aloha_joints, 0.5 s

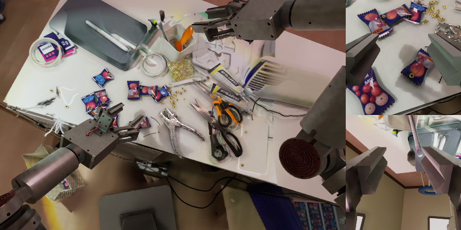R joints 152 -91 -62 -85 3 109 136, 584 -221 234, 55 36 -75, -64 76 -11, 39. L joints 59 101 -36 -85 4 64 -41, 424 -24 66, 52 -56 -65, -65 -75 12, 53. Camera 265 -27 640, 23 -19 -95, -15 -97 16
[1.035, 1.758, -0.636, -1.492, 0.062, 1.109, -0.709, 0.64, 2.660, -1.591, -1.088, -1.476, 0.047, 1.898, 2.372, 0.47]

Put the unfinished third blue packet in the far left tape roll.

[1.140, 1.883, -0.652, -1.465, 0.339, 1.329, -0.776, 0.66, 2.654, -1.594, -1.089, -1.476, 0.050, 1.896, 2.371, 0.48]
